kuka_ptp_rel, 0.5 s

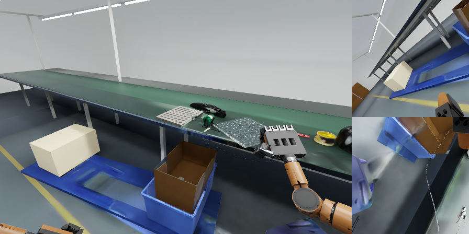R joints 122 -70 59 61 -94 -55 -63, 808 -429 16, 55 5 -83, -66 63 -40, 36, tips -96 -78 145, -95 -113 148, -71 -130 146, -37 -90 43, -19 -109 34. L joints -74 -79 -146 81 -72 -107 11, 571 502 -292, 88 28 -38, 27 -96 -7, 151, tips -94 46 167, -183 208 115, -159 231 111, -37 91 42, -18 109 35. Torso joints 250. Base. Camera 82 1 491, 92 1 -40, 1 -100 -1

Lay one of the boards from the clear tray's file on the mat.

R: PTP_REL {A1 -0.08, A2 -0.10, A3 -0.29, A4 -0.69, A5 -0.41, A6 -0.39, A7 0.78}
R: GRIP(35.5)
